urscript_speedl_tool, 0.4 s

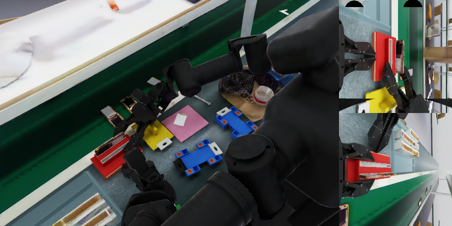R -177 819 535, -61 55 -57, -68 0 73, 54. L -146 837 454, -52 64 57, 74 0 68, 9. Camera 862, 0 77 64, 100 0 0

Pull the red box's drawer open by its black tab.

speedl(in_tool([0.000, -0.002, -0.001, 0.01, 0.00, 0.00]), a=5) # right
rq_move(159) # right
speedl(in_tool([-0.035, 0.002, -0.043, 0.00, 0.00, 0.00]), a=5) # left
rq_move(255) # left
